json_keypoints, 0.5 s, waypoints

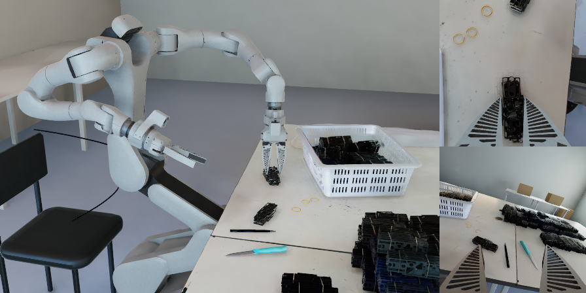R 369 -254 212, 94 1 -34, 11 -95 29, 119. L 520 151 46, 6 -19 -98, -96 -28 -1, 41. Camera 959 -1668 824, -32 88 -34, 94 34 0
{"right": {"points": [256.3, -254.6, 252.9, 361.1, -187.5, 191.7, 377.0, -319.6, 232.3]}, "left": {"points": [512.5, 174.2, 163.2, 490.8, 142.5, 45.5, 549.4, 159.7, 45.9]}}

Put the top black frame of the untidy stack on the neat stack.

{"right": {"points": [256.3, -254.6, 252.9, 361.1, -187.5, 191.8, 377.0, -319.6, 232.3]}, "left": {"points": [530.0, 44.7, 185.5, 512.4, 17.7, 66.8, 565.9, 22.3, 70.0]}}
